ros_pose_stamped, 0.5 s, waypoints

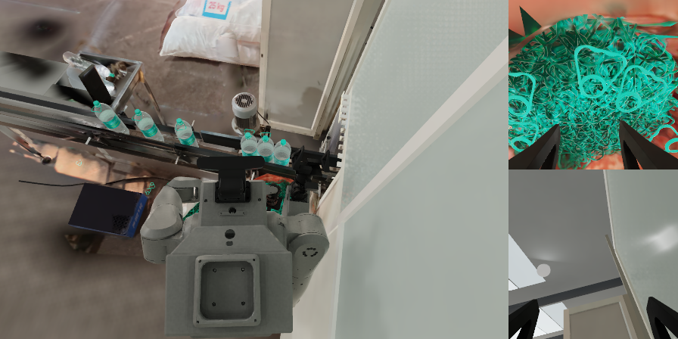R 291 -278 705, 30 -17 94, -6 -99 -16, 89. L 307 -162 106, 3 -2 -100, 32 95 -1, 48. Camera -189 -46 1488, 47 -2 -89, -2 -100 1
right_pose: {position: {x: 0.2913, y: -0.2780, z: 0.7048}, orientation: {x: 0.152, y: -0.083, z: 0.985, w: 0.018}}
right_gripper: {position: 0.0888}
left_pose: {position: {x: 0.3069, y: -0.1622, z: 0.1055}, orientation: {x: 0.163, y: 0.986, z: -0.006, w: 0.016}}
left_gripper: {position: 0.0483}

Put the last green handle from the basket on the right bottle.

right_pose: {position: {x: 0.2927, y: -0.2773, z: 0.7031}, orientation: {x: 0.154, y: -0.081, z: 0.985, w: 0.018}}
left_pose: {position: {x: 0.2962, y: -0.1574, z: 0.0817}, orientation: {x: 0.165, y: 0.986, z: -0.004, w: 0.005}}
